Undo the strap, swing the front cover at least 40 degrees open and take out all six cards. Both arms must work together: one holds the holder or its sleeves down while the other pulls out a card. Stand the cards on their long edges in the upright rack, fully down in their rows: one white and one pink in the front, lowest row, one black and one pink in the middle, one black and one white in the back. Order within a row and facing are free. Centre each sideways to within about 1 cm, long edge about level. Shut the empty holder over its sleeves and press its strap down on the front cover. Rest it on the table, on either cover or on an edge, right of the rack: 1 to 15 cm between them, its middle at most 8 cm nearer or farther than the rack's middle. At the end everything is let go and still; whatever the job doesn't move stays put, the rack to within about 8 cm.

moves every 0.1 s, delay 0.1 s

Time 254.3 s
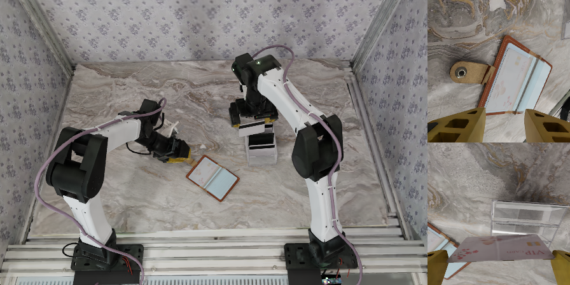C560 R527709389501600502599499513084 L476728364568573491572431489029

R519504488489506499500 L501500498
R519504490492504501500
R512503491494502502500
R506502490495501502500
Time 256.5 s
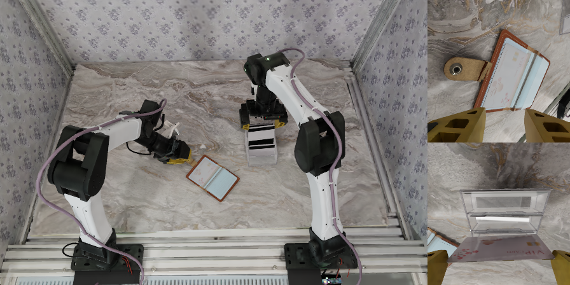C560 R535711385502599490600499506084 L476728364569571488570430489029

R503510508508506502500
R502510509507506502500
R502510510506506501500
R501509511505505501500
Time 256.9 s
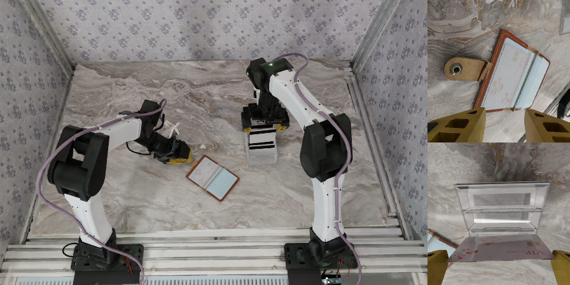C560 R535712384500600494600500504084 L476728364569571488570430489029

R501508509504504501500
R501507508503504500500
R502506507503504500500
R502505507503504500500
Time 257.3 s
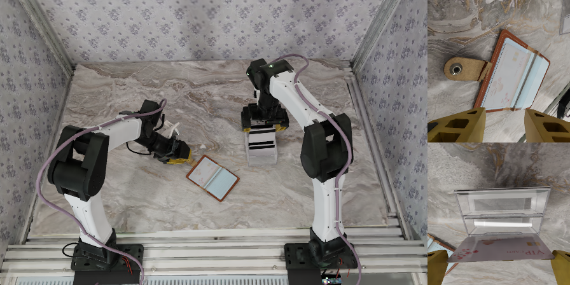C560 R535713385500600495600501503084 L476728364569571488570430489029

R502505507503503500500
R502505506503503500500
R502504505502503500500
R501502504
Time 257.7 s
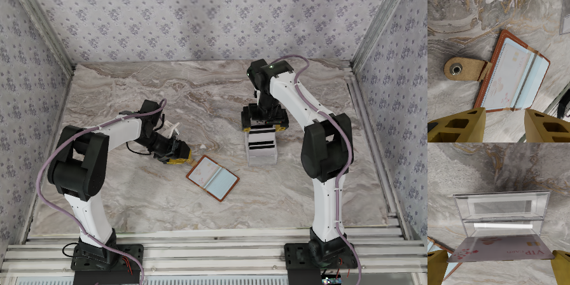C560 R535714385499600496600501502084 L476728364569571488570430489029

R500500503
hold
hold
hold
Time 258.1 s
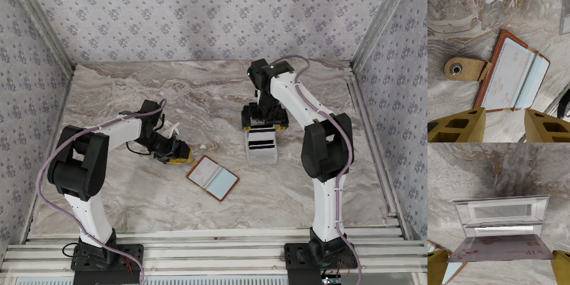C560 R535715386499600497600501500084 L476728364569571488570430489029

hold
R501504499
R501507498
R501510497
R501510498
R500509500
R499508501
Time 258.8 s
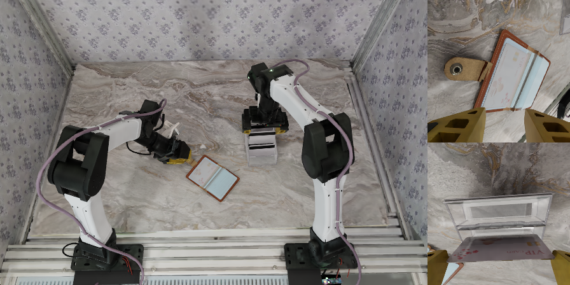C560 R536718385499600496600501500084 L476728364569571488571430489029

R499508501
R499508500
R499506500
R499506501
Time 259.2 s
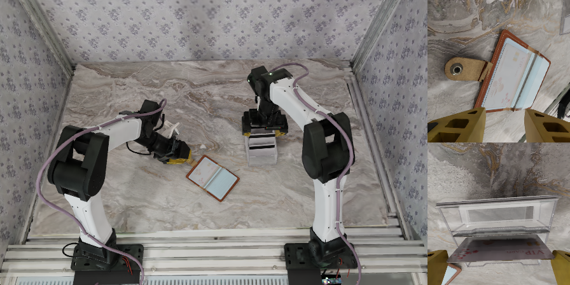C560 R536721385499600496600501500084 L476728364569571488571430489029

R499506501
R499505500
R499504500
R499503500
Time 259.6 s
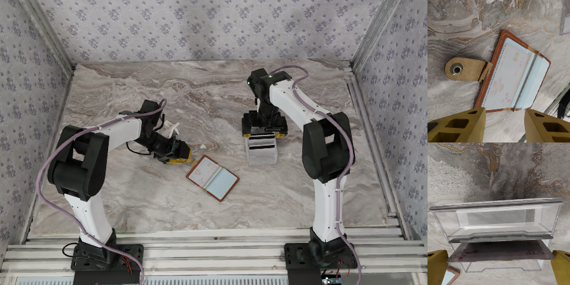C560 R536723384499600497600501500084 L476728364569571488571430489029

R499503500
R499504499
R499503499
hold
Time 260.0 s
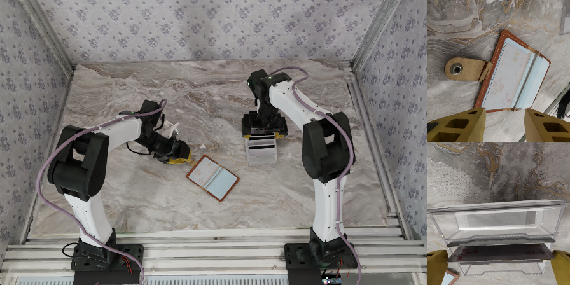C560 R536724384499600497600501500084 L476728364569571488571430489029

hold
hold
hold
hold
R499500499500499500514
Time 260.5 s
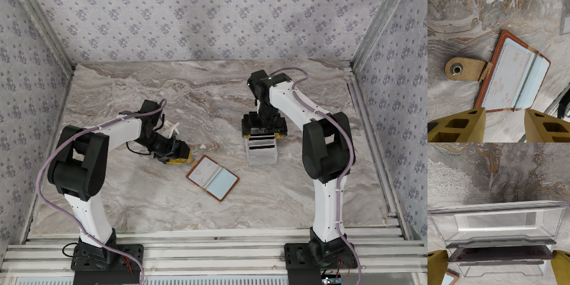C560 R536724385499600497600501500084 L476728364569571488571430489029

R500500500500500500507
hold
hold
hold
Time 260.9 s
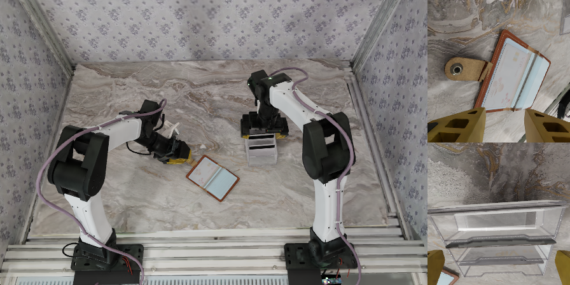C560 R536724384499600497600501500091 L476728364569571488571430489029

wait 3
R498489500501497500500
R496479500502495500500
R487470496507485500500
R477464491512475500500
R469474480516471502500
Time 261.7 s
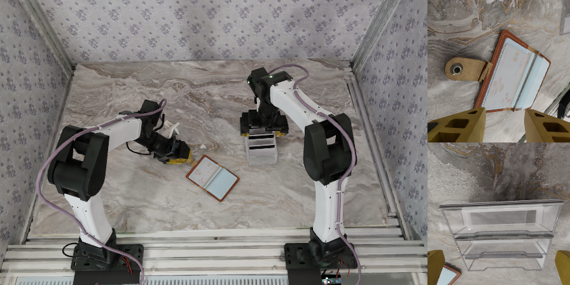C560 R534719385497600501600502505091 L476728364569571488571430489029

R468489473517472503500
R470503473517475504500 L498500498500498500500
R467507480519476505500 L496500496500495500500
R464506485522477507500 L496500495500496500500
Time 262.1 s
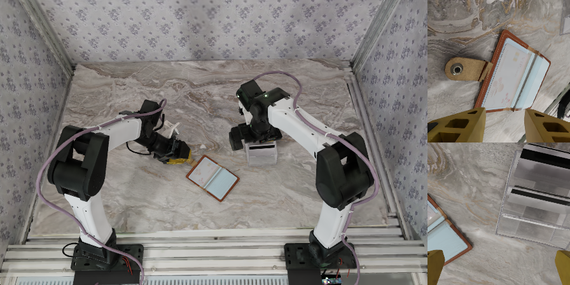C560 R525715371491599513595504531091 L476728364569571488571430490029

R461502487523477508500 L497498496500497500500
R459504490523477509500 L499492501503498499500
R457506493523477510500 L500492501504499499500
R454519497520473510500 L500492501504499499500
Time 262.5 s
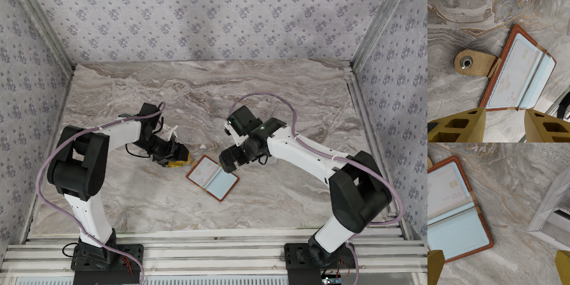C560 R516719361479595525585505553091 L475730362569572488572430494029

R451529501517468510500 L500492500503500499500
R453529505514473509500 L500492500
R455530505510479507500 L500495500
R460528502507486506500 L500498499
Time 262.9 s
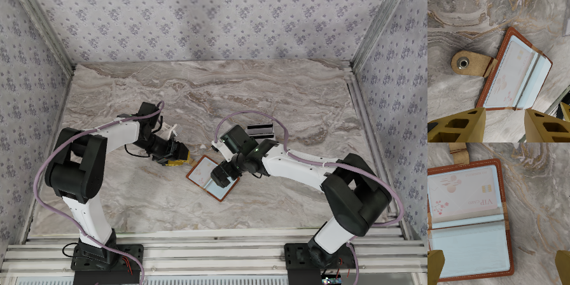C560 R507727358467590530569501572091 L475729363569572490571430493029

R464526501505491505500
R474518501503494504500
R482512503502496503500
R489507503502497502500
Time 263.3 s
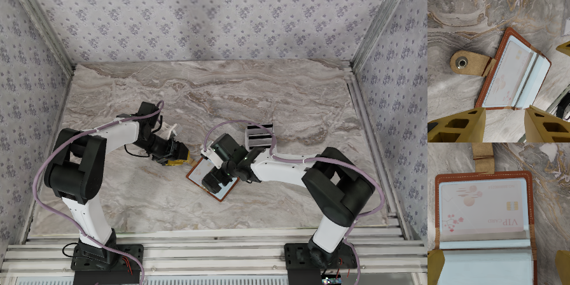C560 R499733357463588530563500577091 L475728363569571490571430492029

R491507503501498502500
R492508501
R493509501
R494508500
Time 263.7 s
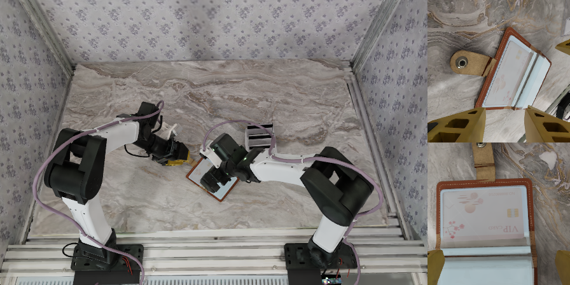C560 R498734358461587532563500577091 L475728363569571490571430492029

R496505499
R497502499
R498500499
hold
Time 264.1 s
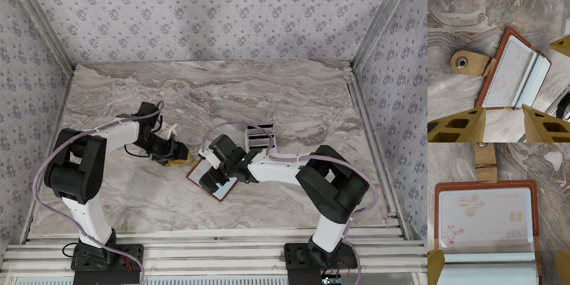C560 R497735358460586531563501578091 L475728363569571490571430492029

R500501498
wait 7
R498503499500499499500
R496505498
R494505498
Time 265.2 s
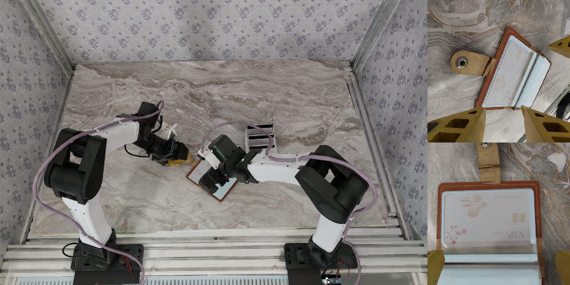C560 R496736358460587530562501579091 L475728363569571490571430492029

R493503499501499500500
R491501502
R492499504
R492498505502500502500
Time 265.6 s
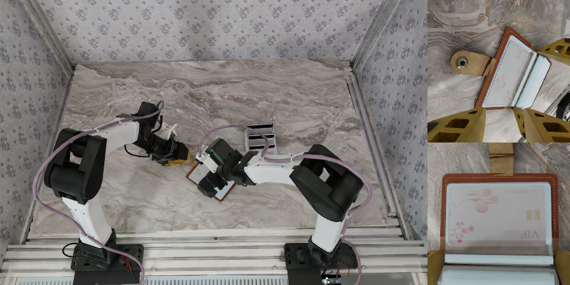C560 R495739356461588528560501580091 L475728363569571490571430492029

R492496506502501502500
R493496506502501502500
R494495506502501502500
R495495506502501502500
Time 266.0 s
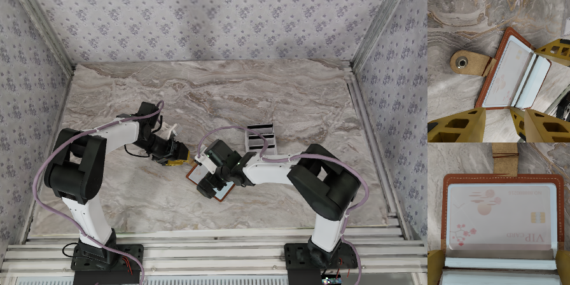C560 R494739355461588528559501580091 L475728363569571490571430492029

R495495505
R495495505
R495495505
R496495505
R496495505
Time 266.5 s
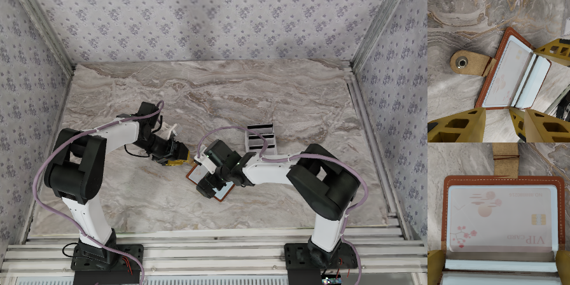C560 R494739356460587528559501581091 L475728363569571490571430492029

R497495504
R498496503
R499498501
hold
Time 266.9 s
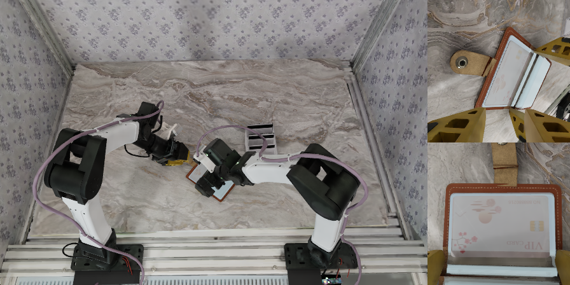C560 R493738357459586529559501581091 L475728363569571490571430492029

hold
R500500502
R500501503
R500502503
R500503503
R501503502
R502502502
R502501502
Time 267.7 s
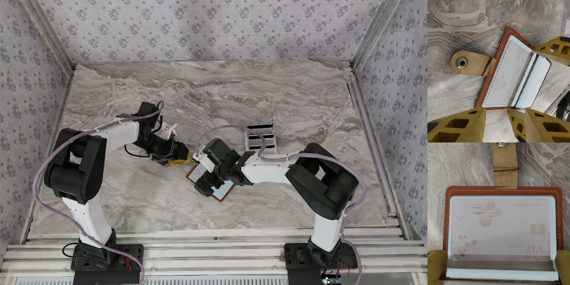C560 R492739357459586529559501581091 L475728363569571490571430492029

R502501502
R502501501
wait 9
R501502501
R502502501
R502502501
R501502500
R501502499
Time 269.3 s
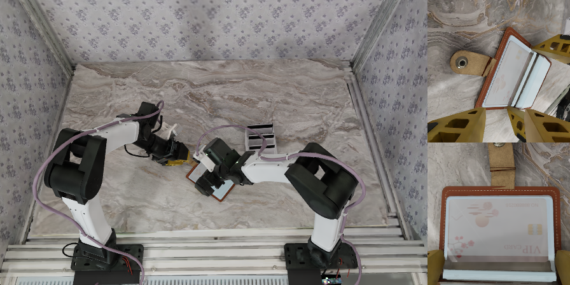C560 R493739357459586530560501580091 L475728363569571490571430492029

R501502499
R501502499
R502502499
R502502499
R502502499
R502502499
R501502499
R502502498
R502502498
R501502498
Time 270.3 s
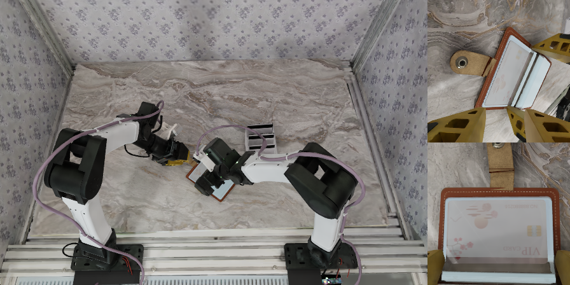C560 R493739358459586530560501580091 L475728363569571490571430492029

R500500499
hold
hold
R499500499
R499501499
R499501499
R498502499
R499502499
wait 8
R500502499500500500495
R500502499500500500495
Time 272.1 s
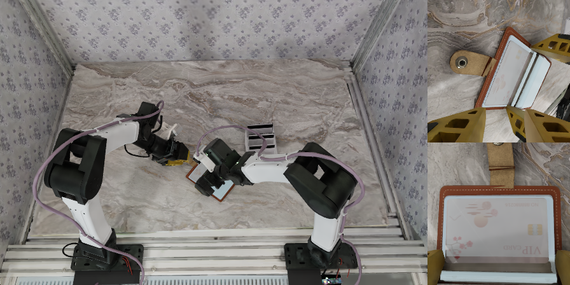C560 R493740358459586530560501580091 L475728363569571490571430492029

R500502499500500499494
R501502498499500499494
R501502498499500499494
R501502499499501499494
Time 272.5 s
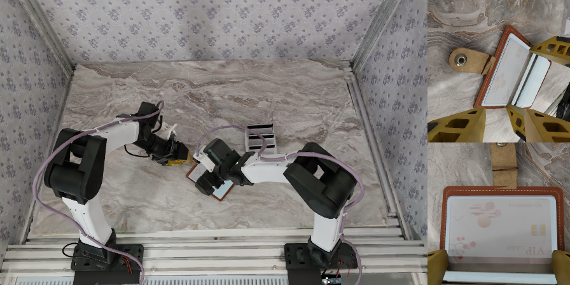C560 R492740358458586530560501580084 L475728363569571490571430492029

R501502499499501499495
R501502499499500499495
R501502499499500499507
R501502499
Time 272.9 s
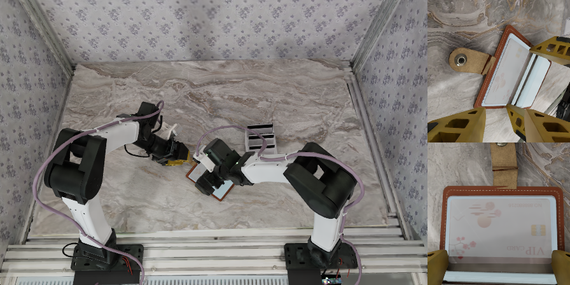C560 R492740358458586530560501580084 L475728363569571490571430492029

R501502499
R501502499
R501502499
R501502499
R501502499
R501502499
R501502499
R502500499500500500500 L503502501
R502497498501500501500 L507504503
R503496497502500502500 L509506503
R504494497502500503500 L510507506
R504493497502500503500 L511508505
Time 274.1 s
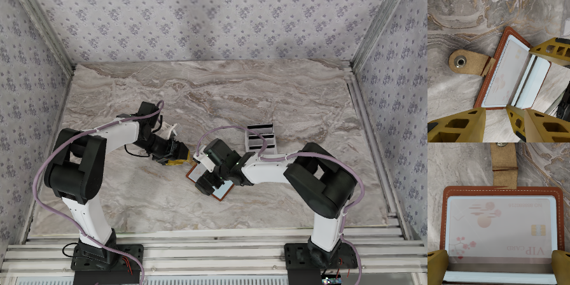C560 R492740358458585530560501580084 L475728363569571491571430492029

R506492495502500503500 L511510505
R507491494502500503500 L512511506498500501500
R508490494502500502500 L512511507
R507490494 L510509507
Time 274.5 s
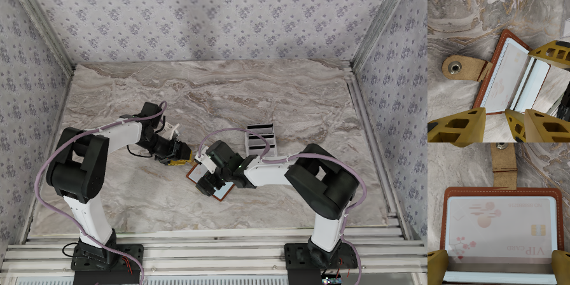C560 R492739357455583532560501580084 L477729363569571490571430491029

R506490495 L508506508
R505490496 L506504508
R505490496 L506504508
R505490496 L506504507
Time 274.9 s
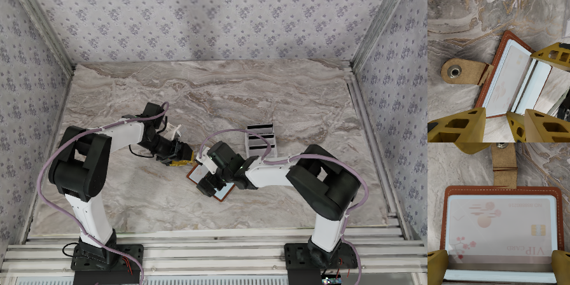C560 R493739357455583533560501580084 L478730363569571490571430492029

R505490496 L505504505
R503490498 L503503503
R499491501 L501502502
R497491503502500503500 L499501502
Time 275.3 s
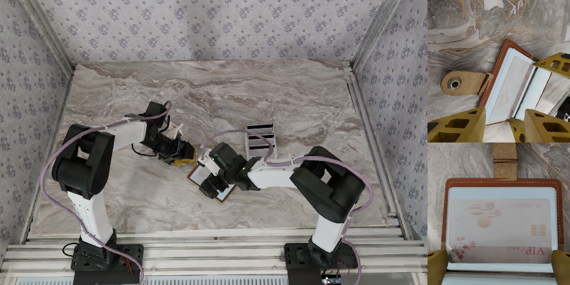C560 R495739355456584531560501580084 L480731365570571489571430492029

R496492504502500503500
R495493504502500503500
R495495504
R496496504
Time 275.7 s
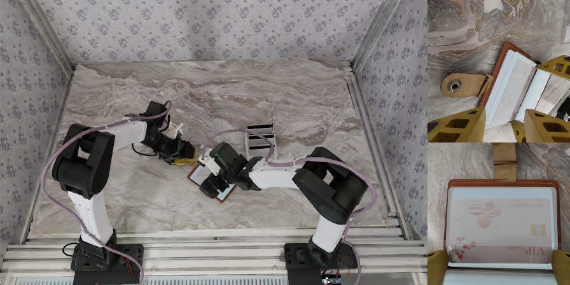C560 R495738355456584532560501580084 L480731365570571490571430492029

R496496504
R496496504
R496496504
R496496503
R496497503
R497497502
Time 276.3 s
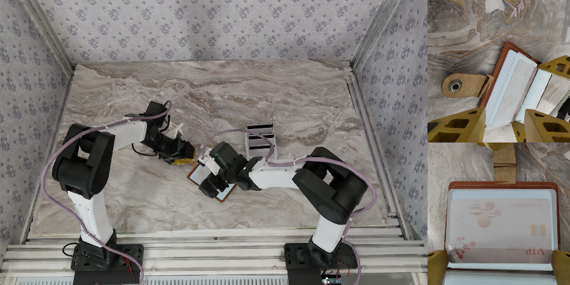C560 R495738355455583532560501580084 L480731365569571490571430492028

R498498502
R499498501
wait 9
L500503492
L500506484500501500500
L502509483
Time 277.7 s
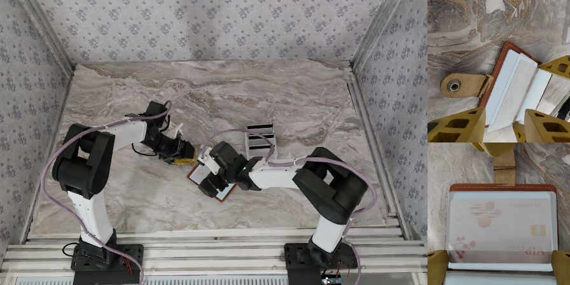C560 R494737356455583533560501580084 L479732365569572490571430493028

L504507486
L508502493503500499500
R501500499 L508502496503500498500
R502500499 L509502493
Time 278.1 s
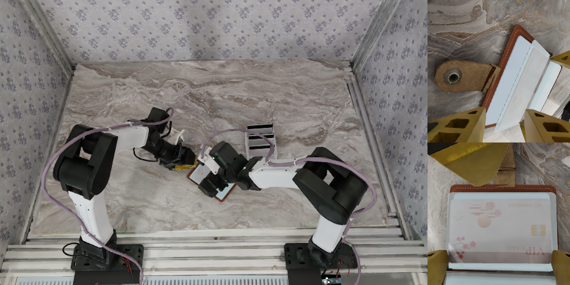C560 R494737356455583533560501580084 L480735361568572488572431492028

R502499498 L512501492
R503501498 L514501490
R503502497 L515500490
R503504497 L509503493
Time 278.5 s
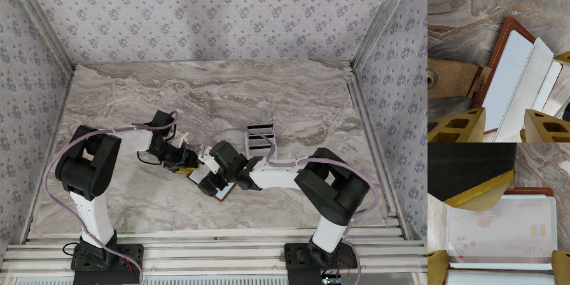C560 R494736356454582534560501580084 L483736359569572487571430491028

R503504497 L503506496
R503504497 L499510497
R504504498 L498513497
R504504498 L498512496
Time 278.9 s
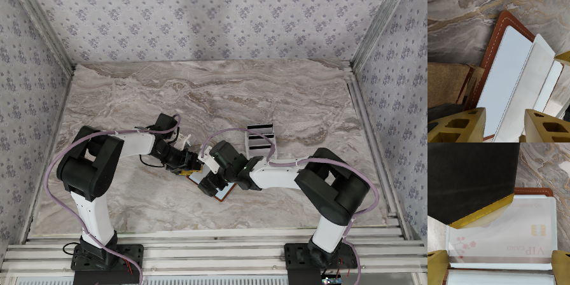C560 R494736356454582534560501580084 L485737358569571488570430490028

R503504497 L497511496
R506504494 L496511495
R510504492 L496511495499498502500
R513503490 L496511495499498502500
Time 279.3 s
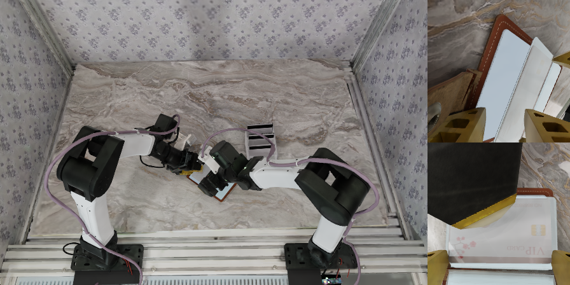C560 R494736356454582534560501580084 L486737359570570489569429489028

R514504490 L495511495498498502500
R516505488 L495511494498498503500
R519505486 L494511494498499504500
R520505485 L494511494498499504500
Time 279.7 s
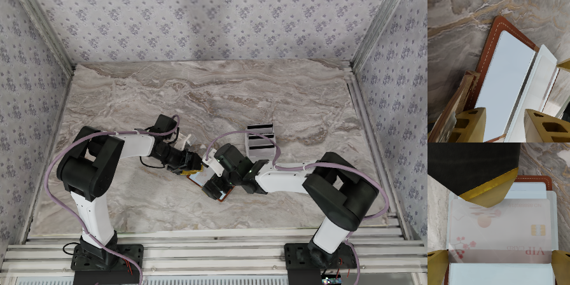C560 R498735353454582534560501580084 L486737359572569490568428490028

R520505485 L494511494498499504500
R519505486 L495510494498499504500
R520505486 L494510494498499504500
R519505486 L494510494498499504500
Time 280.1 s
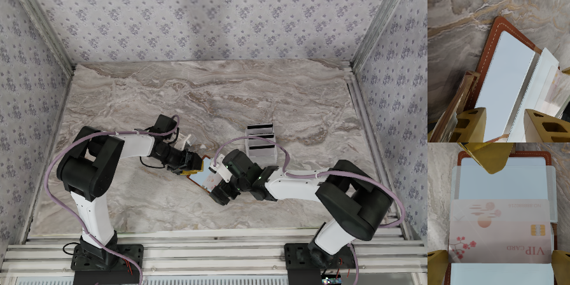C560 R504735348454582534560500580084 L486737359572569490568428490028

R518505487 L494511494498499504500
R514505490 L494510494498499504500
R513506492 L494510494498499504500
R512507492 L494510494498499504500
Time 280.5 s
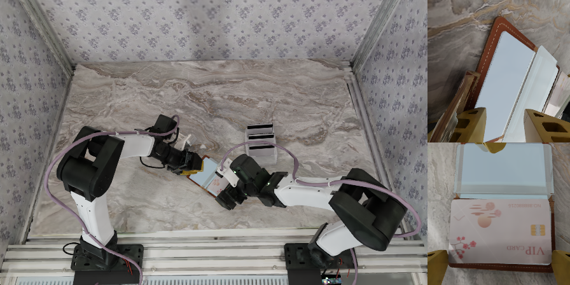C560 R508734345453581535560500580084 L486737359572569490568428490028

R513508491498500498500 L494511494498499504500
R512508491498499498500 L494510494498499504500
R512509491498499498500 L494510494498499504500
R513509490498499497500 L494510494498499504500
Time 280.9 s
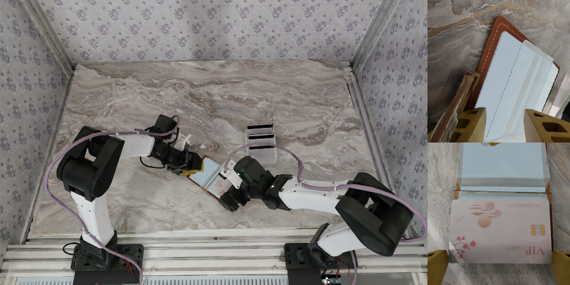C560 R510734344453581535560500580084 L486737359572569490568428490028

R511509491497499497500 L494510494498499504500
R509508493498499497500 L494510494498499504500
R508510494497499497500 L494511494498499504500
R508511494497499497500 L494510494498499504500
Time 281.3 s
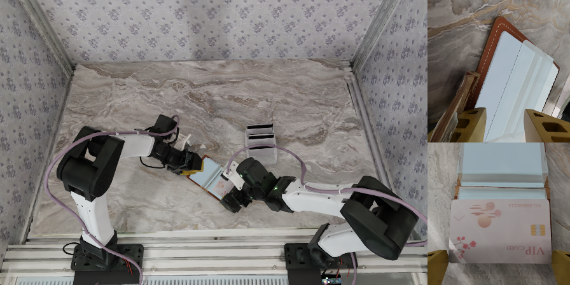C560 R511734343452580536560500580084 L486737359572569490568427490028

R508510494497499497500 L494510494498499504500
R507510494497499497500 L494510494498499504500
R505508495497499497500 L494510494498499504500
R503506496498499498500 L494511494498499504500
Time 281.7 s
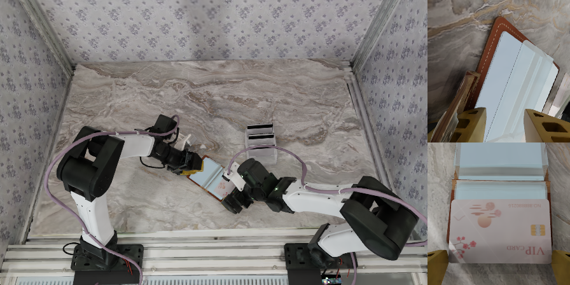C560 R512735343453581535561500580084 L486737359572569490568427490028

R503505497 L494510494499499504500
R502504498 L494510494499499504500
R501504498 L494510494498499504500
R500502499 L494510494498500504500
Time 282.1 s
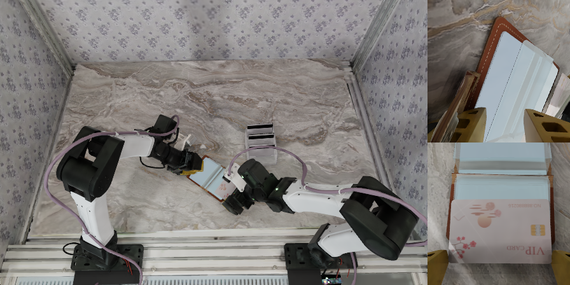C560 R513736342454582534560501580084 L486737359572569490568427490028

R500502499 L494510494498500504500
R500502499 L494510494498500504500
R500502499 L494510494498500504500
L494510494498500504500
L494510494498500504500
L494510494498500504500
